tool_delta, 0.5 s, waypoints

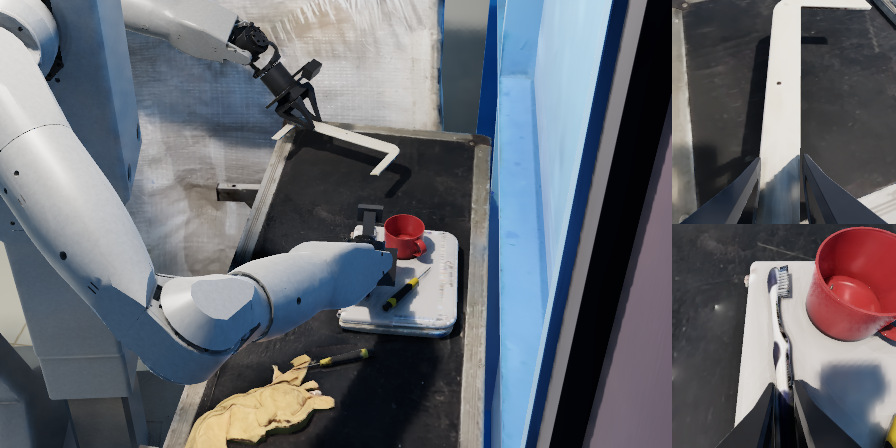R 58 1092 1268, 7 69 72, 99 1 -11, 15. L -49 1059 1713, 64 69 -34, -46 -1 -89, 32. Camera 1139, 0 62 79, 100 0 0

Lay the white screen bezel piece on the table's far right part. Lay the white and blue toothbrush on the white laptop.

R499501501499500499517 L546535504496500505468
